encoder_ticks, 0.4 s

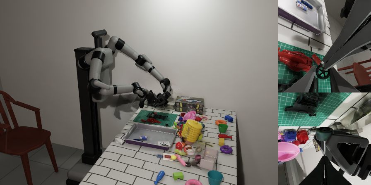R joints -26 48 -45 -116 -111 -33 -9, 465 -15 140, 49 61 -62, -56 77 31, 1. L joints -51 18 -66 -46 54 14 -81, 449 -10 108, -35 -88 -31, -74 6 66, 21. Camera 908 -1657 834, -32 88 -34, 94 34 0
1748,2589,1536,724,783,1667,1944,1,1469,2247,1295,1521,2662,2209,1127,21

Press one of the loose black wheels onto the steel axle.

1750,2592,1535,722,780,1668,1945,0,1466,2245,1300,1529,2663,2210,1118,0
